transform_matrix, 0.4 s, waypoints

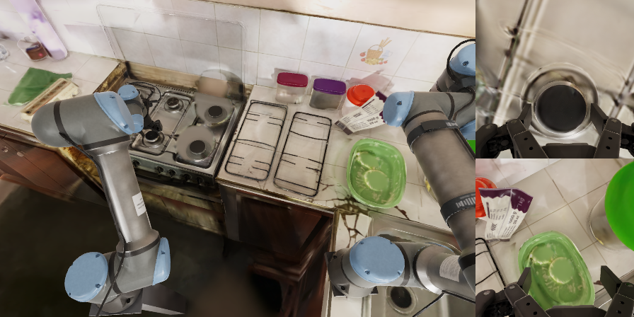R 379 -622 316, 23 -27 -94, -76 -65 0, 87. L 715 401 -72, 9 0 -100, 3 -100 0, 76. Camera -139 -22 956, 55 -1 -83, -5 -100 -2
right matrix: 0.614 -0.756 0.226 0.379 -0.708 -0.654 -0.267 -0.622 0.350 0.004 -0.937 0.316; gripper: 0.087
left matrix: 0.996 0.026 0.087 0.715 0.026 -1.000 -0.003 0.401 0.087 0.005 -0.996 -0.072; gripper: 0.076

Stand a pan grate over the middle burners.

right matrix: 0.612 -0.758 0.226 0.379 -0.710 -0.652 -0.265 -0.622 0.348 0.002 -0.937 0.316; gripper: 0.088
left matrix: 0.996 0.027 0.087 0.713 0.028 -1.000 -0.002 0.397 0.087 0.005 -0.996 -0.050; gripper: 0.087
